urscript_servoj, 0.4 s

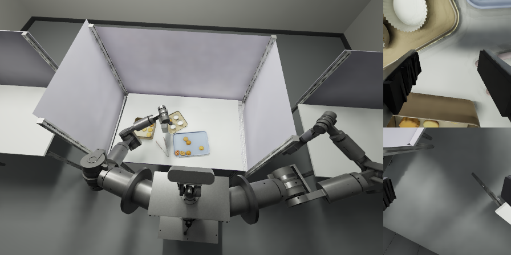R joints 80 25 -57 -111 115 105 9, 291 -608 371, 1 0 -100, 64 -77 1, 96. L joints 31 74 -30 -77 -53 108 16, 516 242 96, 0 0 -100, -99 -12 0, 51. Camera -146 -4 1428, 46 2 -89, 7 -100 1
servoj([1.3974, 0.4314, -0.9990, -1.9346, 2.0117, 1.8363, 0.1572]) # right
rq_move(0) # right
servoj([0.5426, 1.2968, -0.5254, -1.3505, -0.9199, 1.8847, 0.2820]) # left
rq_move(120) # left

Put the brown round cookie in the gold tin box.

servoj([0.5143, 1.4990, -0.3883, -1.2087, -0.9328, 1.7996, 0.4687]) # left
rq_move(118) # left
